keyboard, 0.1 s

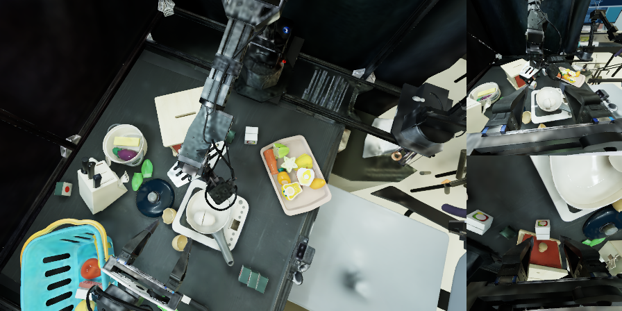R -94 631 159, -8 98 18, -80 5 -60, 57. L -124 493 -28, 45 17 88, 89 -4 -45, 69. Camera 700, 0 96 27, 100 0 0

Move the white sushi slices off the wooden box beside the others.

R> f5 w1 x1
